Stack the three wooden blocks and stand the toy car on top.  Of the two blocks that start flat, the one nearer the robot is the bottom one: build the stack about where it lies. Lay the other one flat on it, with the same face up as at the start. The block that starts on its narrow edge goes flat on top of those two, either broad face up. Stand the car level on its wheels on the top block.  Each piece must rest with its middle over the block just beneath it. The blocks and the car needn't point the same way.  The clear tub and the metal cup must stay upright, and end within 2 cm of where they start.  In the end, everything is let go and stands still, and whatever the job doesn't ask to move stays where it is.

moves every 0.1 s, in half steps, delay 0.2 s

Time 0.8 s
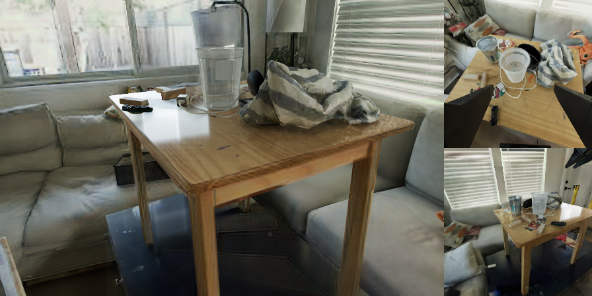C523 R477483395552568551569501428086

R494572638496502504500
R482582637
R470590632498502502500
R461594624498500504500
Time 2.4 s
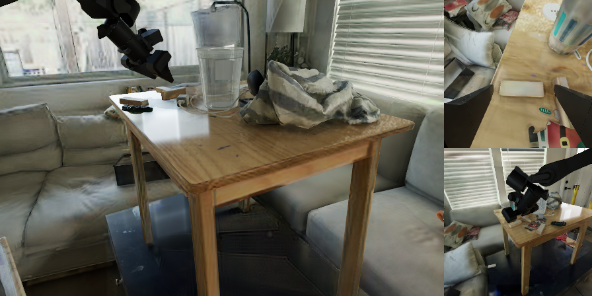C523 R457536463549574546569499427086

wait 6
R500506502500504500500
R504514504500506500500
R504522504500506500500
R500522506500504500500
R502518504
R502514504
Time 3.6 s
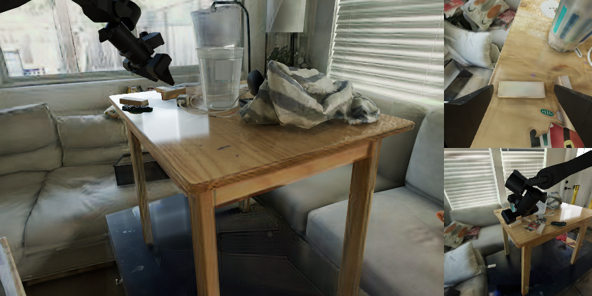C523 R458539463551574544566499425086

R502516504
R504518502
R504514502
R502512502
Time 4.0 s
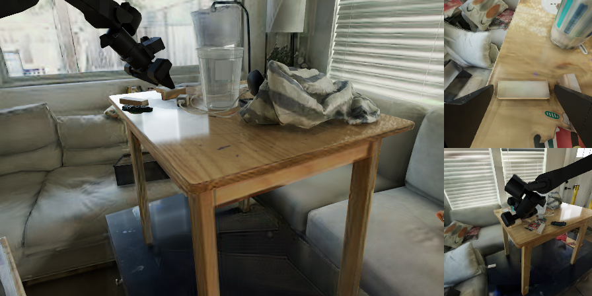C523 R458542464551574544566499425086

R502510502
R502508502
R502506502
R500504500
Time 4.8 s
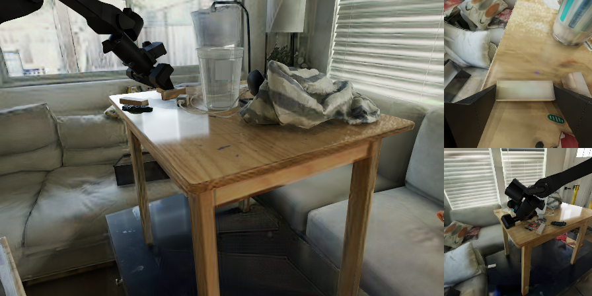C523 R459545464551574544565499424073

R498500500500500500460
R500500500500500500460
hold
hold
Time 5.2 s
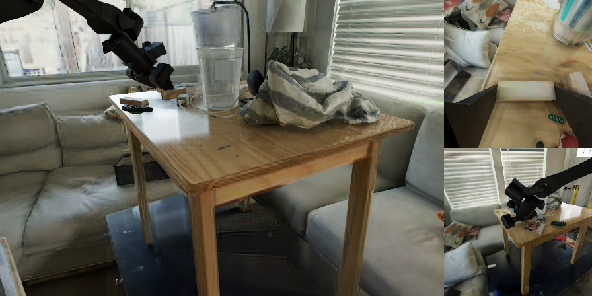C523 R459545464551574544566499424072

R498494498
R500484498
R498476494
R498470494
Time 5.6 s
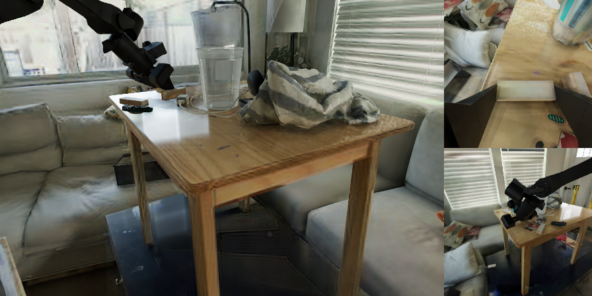C523 R459544464551574544566499424072

R496470492
R498474494
R500486496
R500496498
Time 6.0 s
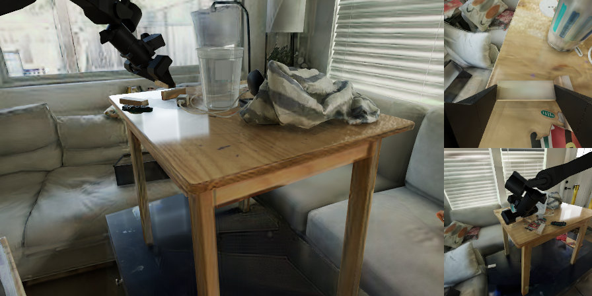C523 R458539463551574544566499424072

hold
hold
hold
hold
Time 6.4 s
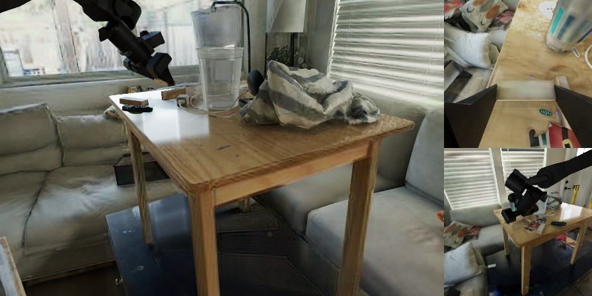C523 R458538463551574544566499425072

R500496500
R496494494
R489494485500498500490
R483494475500496500490
R480494467498494500490
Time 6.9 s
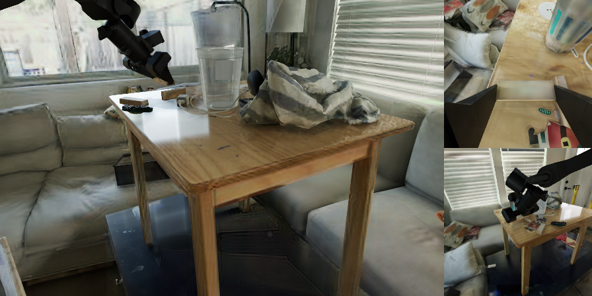C523 R458537462551574544566499425072

R475492456
R473496448498494500490
R469498440500494500490
R470502432500494500490
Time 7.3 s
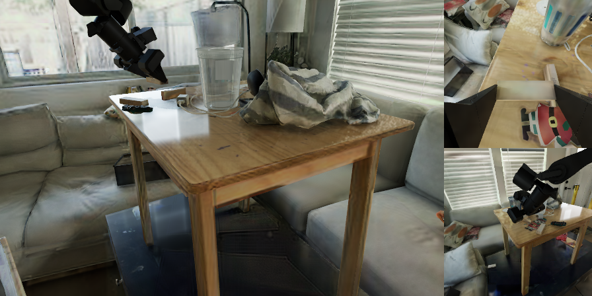C523 R453535454550574545568499427072

R468504428500494500490
R470508428498494502490
R472510430500494502490
R474510434500494500490
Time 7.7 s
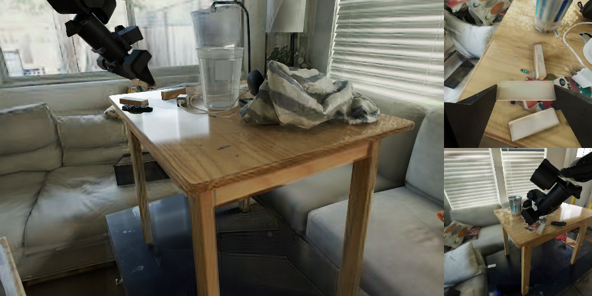C523 R447535441548574547571499430072

R479510445
R484510457498496500490
R492504473
R497502490
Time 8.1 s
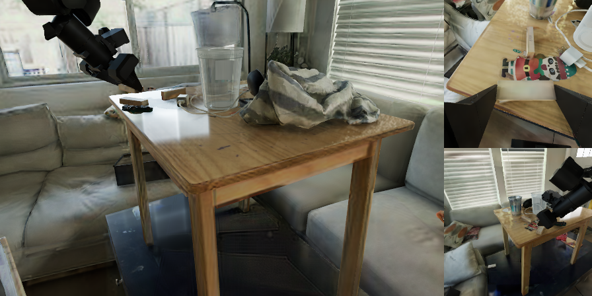C523 R443536430546574549573499432072

R498500498
hold
hold
hold
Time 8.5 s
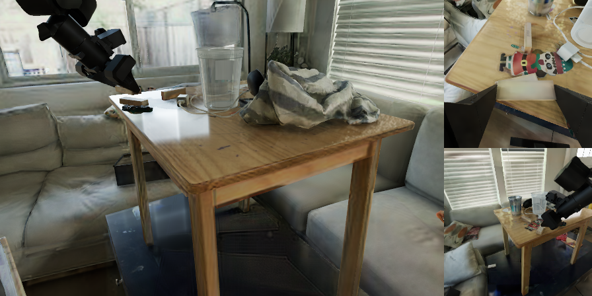C523 R442536426546574549574499433072

R500508508
R499512516
R499514522
R501512520500498502490
R499508514
R500508508
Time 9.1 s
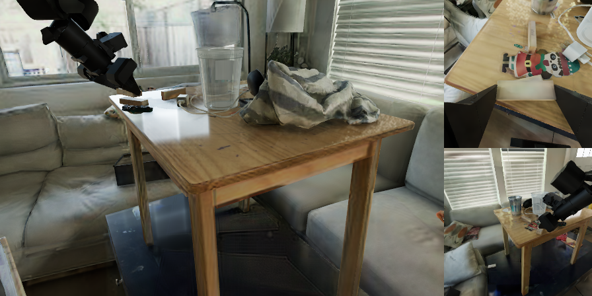C523 R442538429545575549574499433072

R504508506
R506508506
R506506506
R506506504
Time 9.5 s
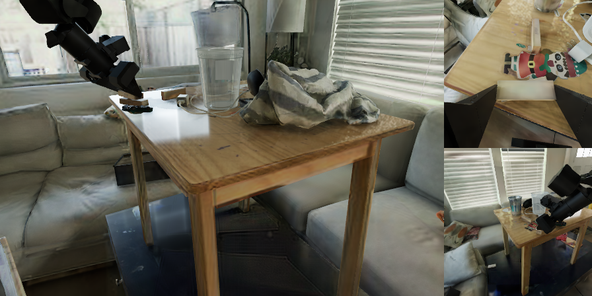C523 R442540431544575549575500433072

R504506502
R502504502
hold
R500500502500500500514
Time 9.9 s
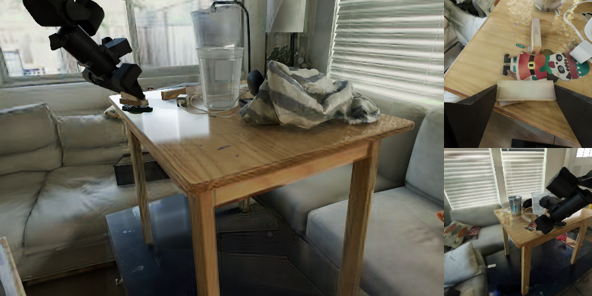C523 R443541432544575549574500433072

R500502500500500500514
R500500500500500500514
hold
hold
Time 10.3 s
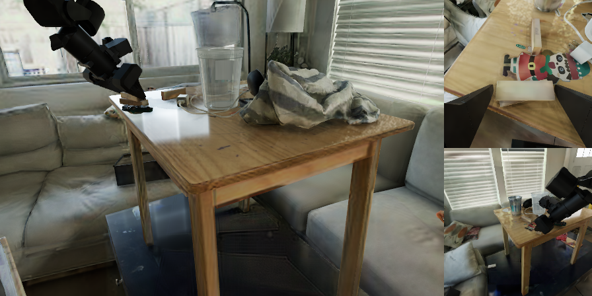C523 R443541432544575549574500433086

hold
R500490500
R498484498
R498476494500500500460
R498472492500500500460
R499470490500500500465
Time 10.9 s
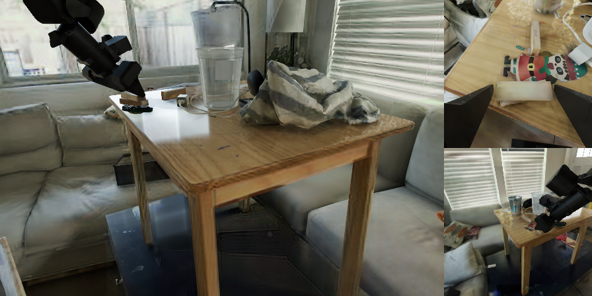C523 R443539432544575549574500433080

R496482494500500500467
R498496498500500500467
R500502500500500500467
hold
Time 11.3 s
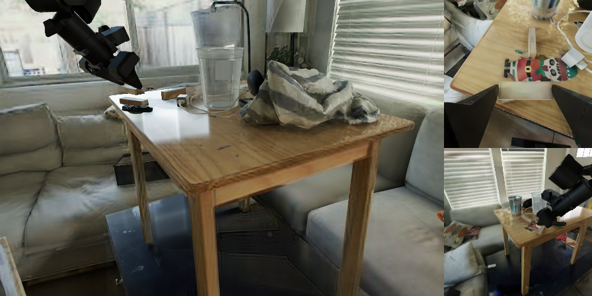C523 R443535430544575549575500433071

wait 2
R502500502
R510500509496500502490
R517496521494500502490
R526496530492502504490
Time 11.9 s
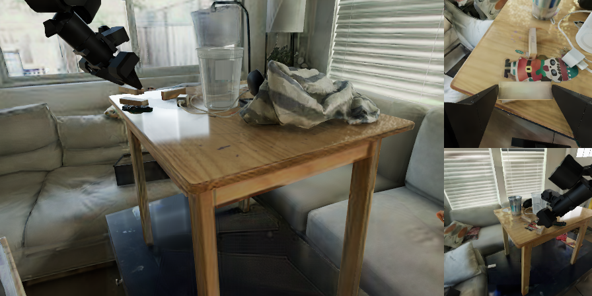C523 R443535431544575549575500433071

R534498534492502506490
R540498536491502510490
R544500535489502509490
R546500533489502509490
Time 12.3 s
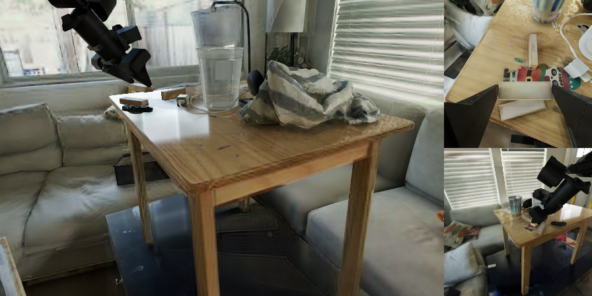C523 R448535437542579544574499432071

R545502527489502509490
R545502521489502509490
R543504515489502509490
R535504510491502510490
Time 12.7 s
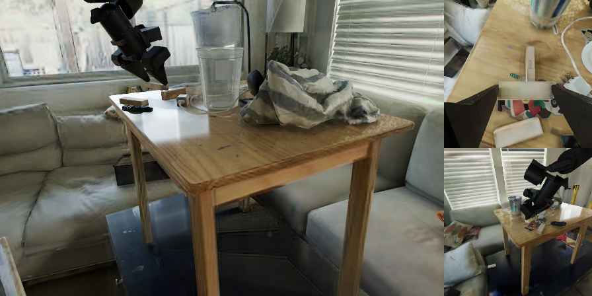C523 R457535443537585538573499431071

R528504506494502508490
R522504503496500506490
R512504501
R506502500
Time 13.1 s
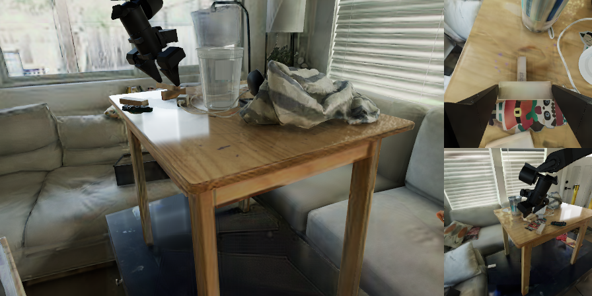C523 R464536445533589532571499430071

hold
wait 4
R494490496
R492478494
R494482494
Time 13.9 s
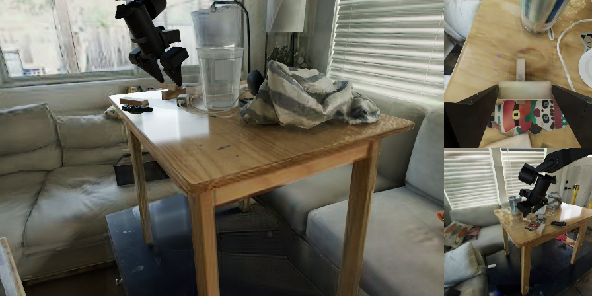C523 R465536445532589532572499430071

R490486493502500498490
R484488491504500496490
R481492487
R479492487504500496490
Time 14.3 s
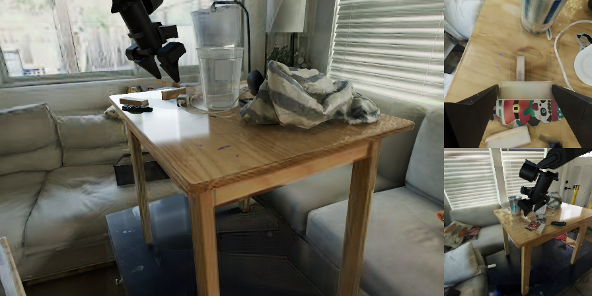C523 R463533443532589532572499431071

R481494485504500494490
R481494487504500494490
R481496487504500496490
R479498487504498496490
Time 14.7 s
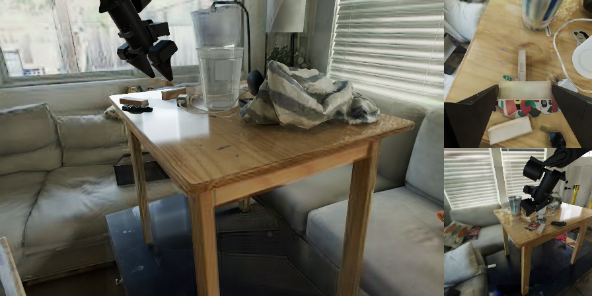C523 R460532441535587534572498431071

R479500487504500496490
R481502485504500496490
R479500487504500496490
R479500487504498496490
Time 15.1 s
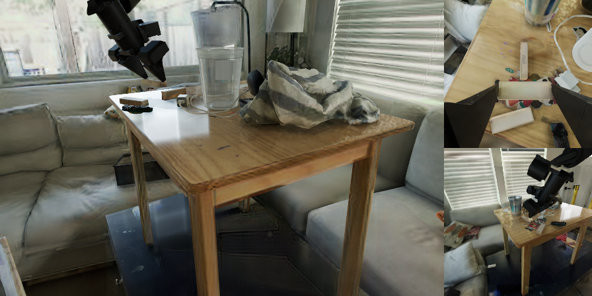C523 R455532438537585537573498431071

R481500487506498496490
R481502487506500496490
R488502491
R488502491
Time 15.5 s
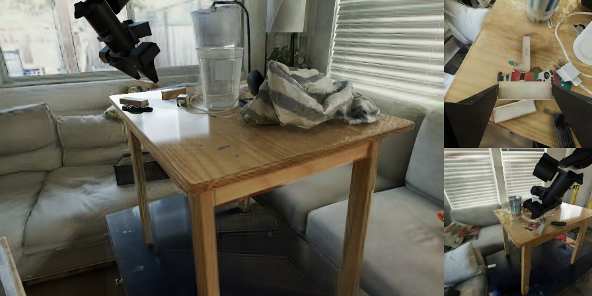C523 R451532435539583540573499432071

R488500491502500498490
R488500491504498496490
R488500491
R488502491
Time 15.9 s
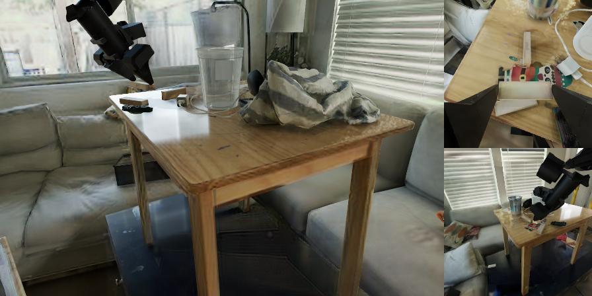C523 R449533433540582541573498432071

R488500493502500498490
R490502493
R492500494504500498490
R492500494
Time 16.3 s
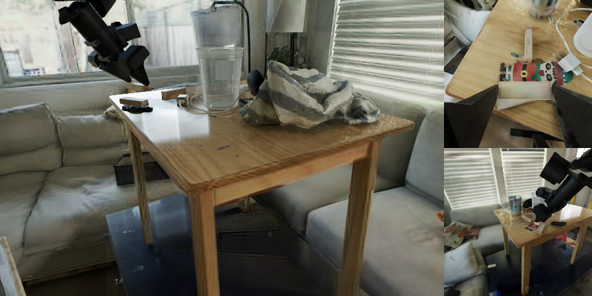C523 R447533432541581543574498433071

R492500496
R492502494
R494500494502500498490
R494500496
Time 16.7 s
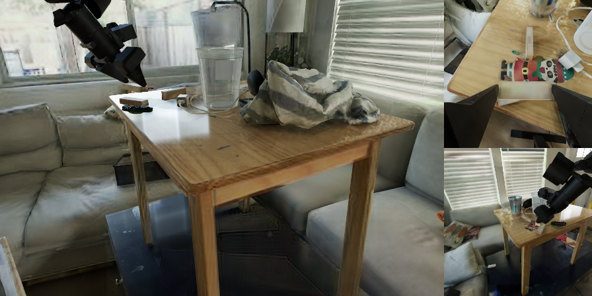C523 R445534431541580544574499433071

R496500496
R492500496502500500490
R492500496
R492500496502498498490
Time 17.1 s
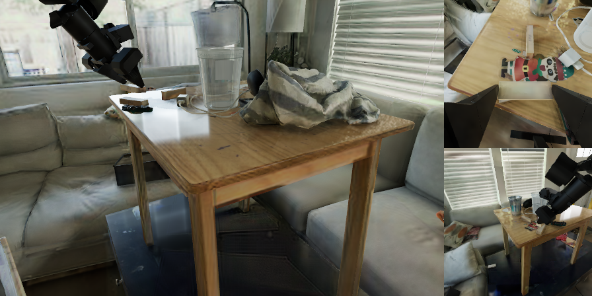C523 R444534430542579545574499433071

R492502494
R494500496502500498490
R496498498
hold
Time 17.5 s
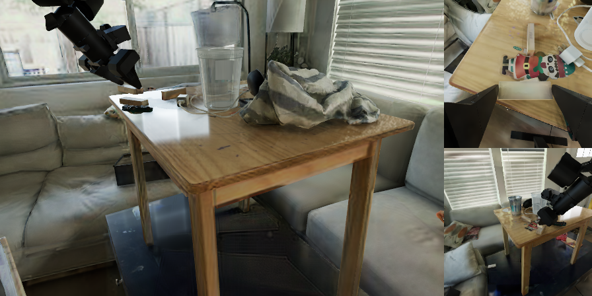C523 R442534429542578546575499433071

hold
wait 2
R502506504
R502512508
R499514512
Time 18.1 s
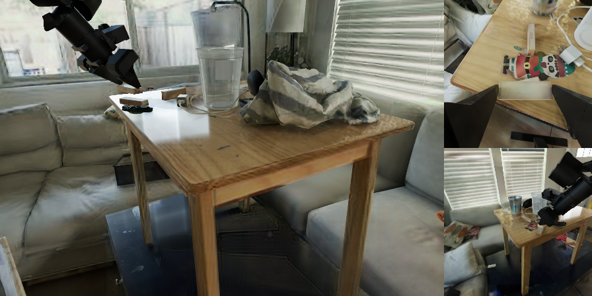C523 R442534429542578546575499433071

R501514510
R504512508
R504512506
R504510504
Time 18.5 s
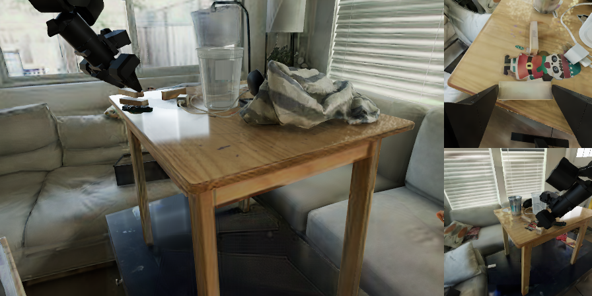C523 R442537430542578546575499433071

R504506504
R502504502
R500502502
R500502500500500498515
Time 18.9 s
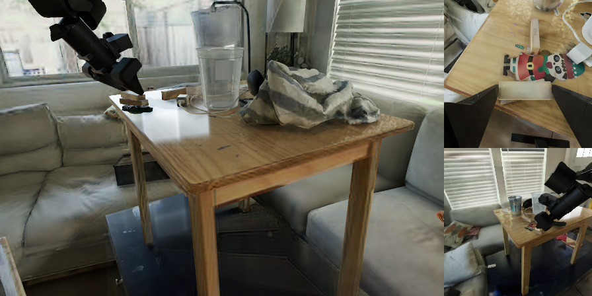C523 R443539431543578546574499433071

R500502500500500498515
R500500500500500500514
hold
hold
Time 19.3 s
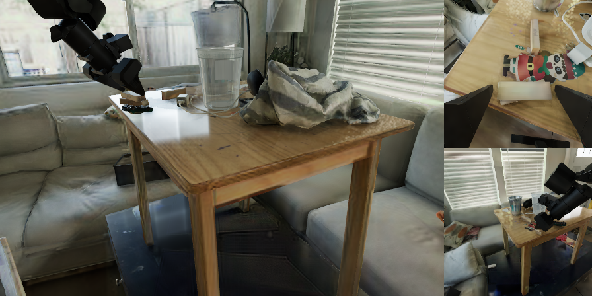C523 R443539432543577546574499433088

hold
hold
R500490500
R498484498
R498474494
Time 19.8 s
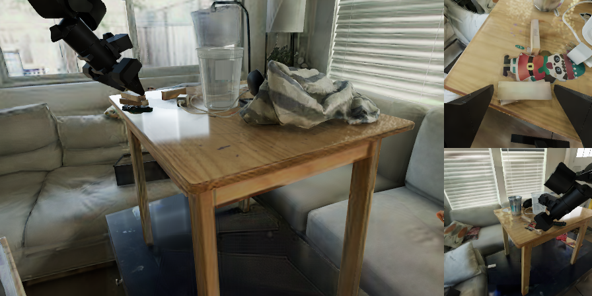C523 R443539432543577546574499433086

R498472492
R498470492
R498482496
R498492498
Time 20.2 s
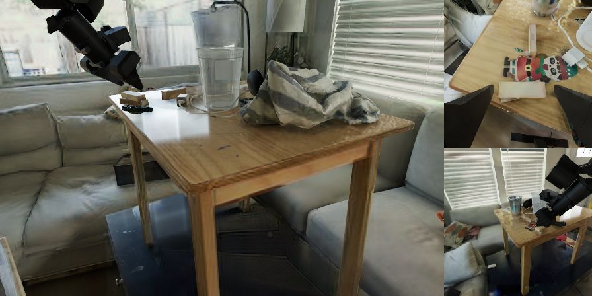C523 R443534430543578546574499433086

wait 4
R504500502
R509498511498500502500
R517498521496500504500
R526498530494502504500
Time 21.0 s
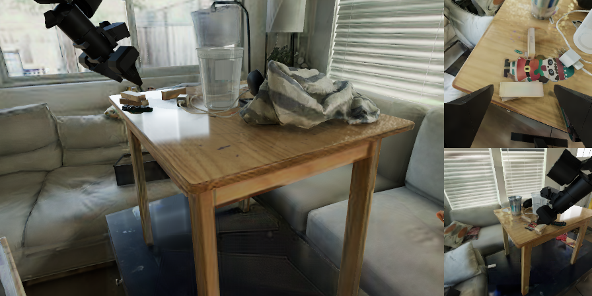C523 R443533430543578546574499433086

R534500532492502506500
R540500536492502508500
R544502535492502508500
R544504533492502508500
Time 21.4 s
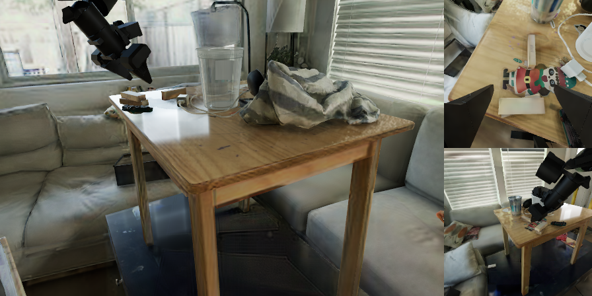C523 R448532436541581542573498432086

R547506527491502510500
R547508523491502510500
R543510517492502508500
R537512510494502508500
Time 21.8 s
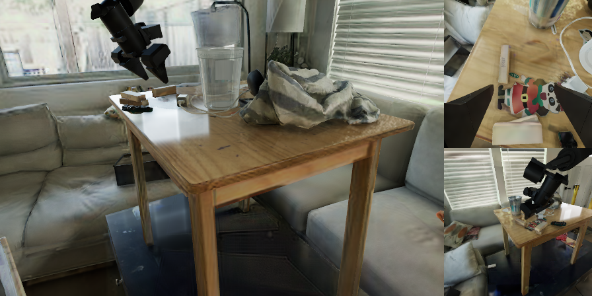C523 R456534442537585537573498431086

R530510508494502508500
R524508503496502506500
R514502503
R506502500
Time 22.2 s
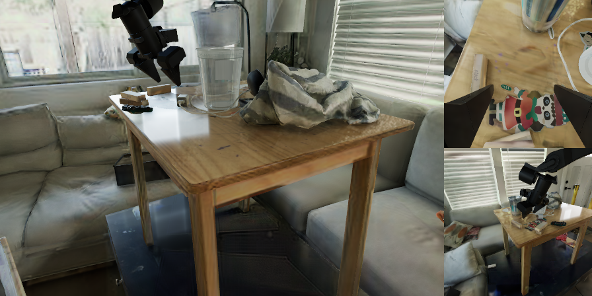C523 R464536445533589532571499430086

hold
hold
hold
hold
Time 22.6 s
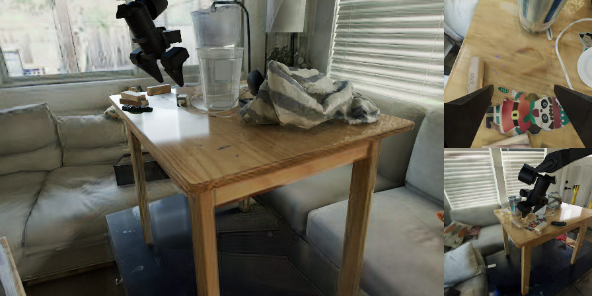C523 R466536445532590531571499430086

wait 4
R474500533506498492500
R427498588521496479500
R404496601525496477500
R443498557515498489500
R491496514
R508498496
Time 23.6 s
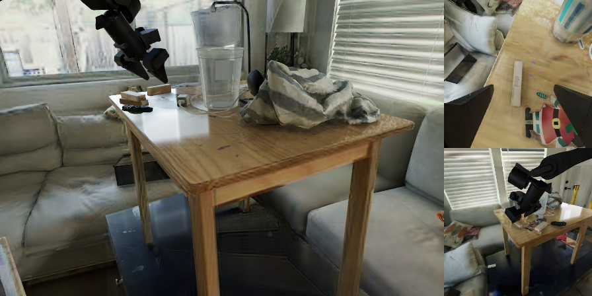C523 R452536459540581542574499432086

hold
hold
hold
hold
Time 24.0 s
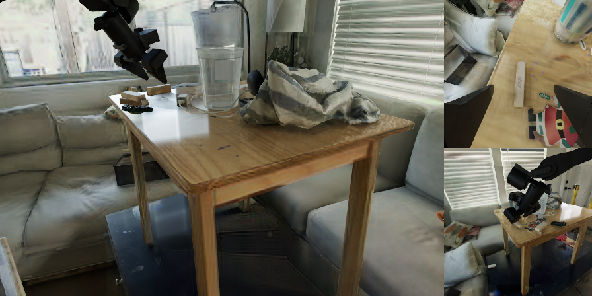C523 R452537459540581542573499432086

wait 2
R500508508500500500495
R499516516500502498495
R501518514500502498490
R504520508500500500490
R504516506500500500490
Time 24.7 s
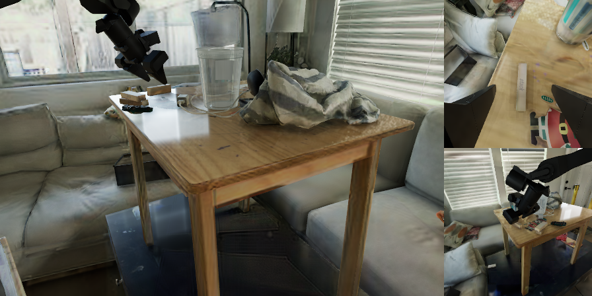C523 R452538461541581542573499431077

R504514506500500500490
R504512504500500500495
R504512504500500500490
R502508506500500500490
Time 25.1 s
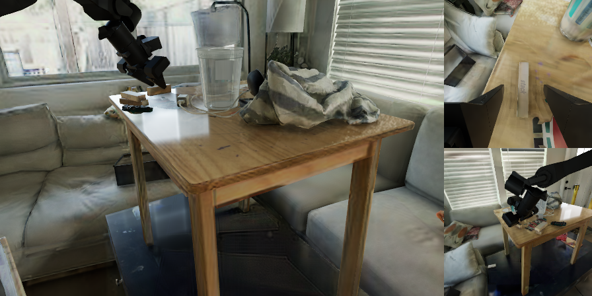C523 R453542462541581542572499431058

R502506504500500500490
R502504502
R498506500500498500492
R498502500500498500490
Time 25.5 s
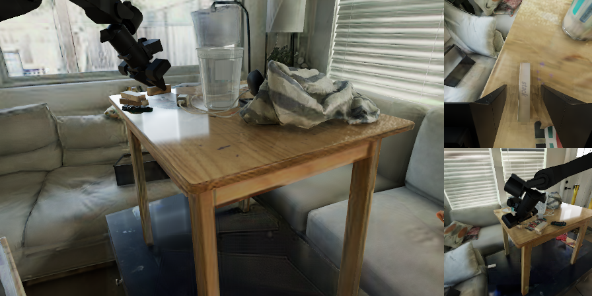C523 R454543463542581542572499431043

R500500500500500500490
R500498502500500502490
R500500502500500502490
R498502500500500500490
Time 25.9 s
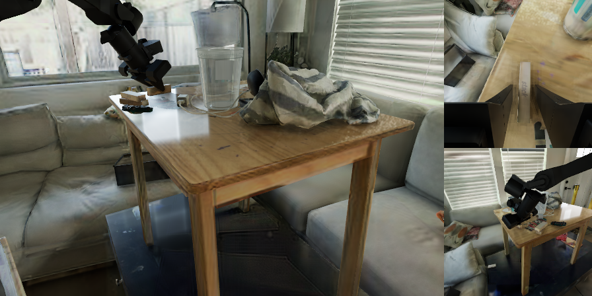C523 R454543463541581542573499431026

R500500500500500500491
R500500500500500500492
R502498500500500500494
R498502500500500500495
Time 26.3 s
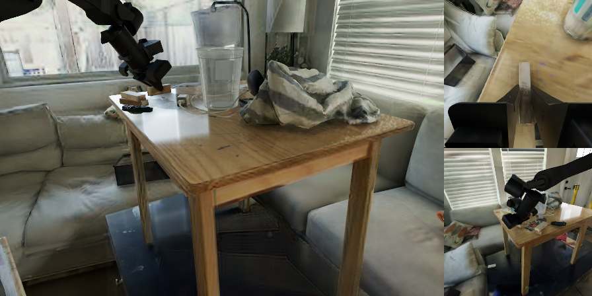C523 R454544463541581542573499431013

R500498500500500500495
R498500500500500500505
hold
R500492498
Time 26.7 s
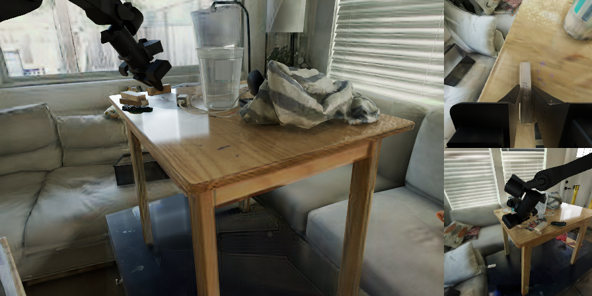C523 R454544462541581542573499431011

R500484498
R500474496
R498470492
R498474492
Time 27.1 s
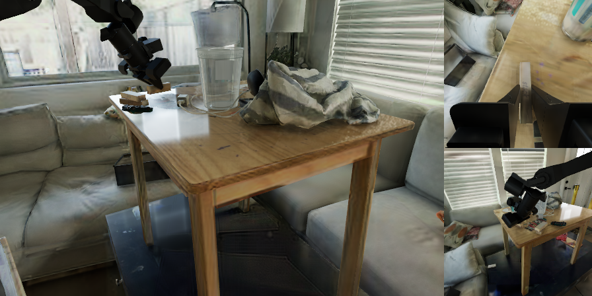C523 R454542462541581542573499431011

R497476490
R497474490
R499474490
R498486494
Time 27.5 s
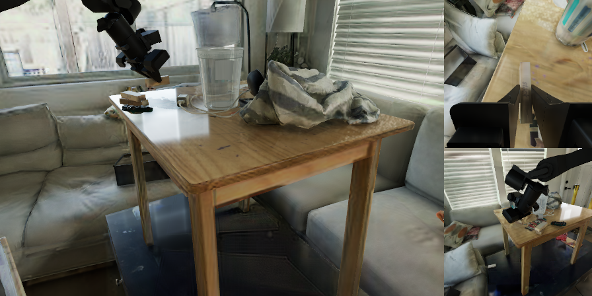C523 R453536461541581542573499431011

R500496496
hold
hold
hold
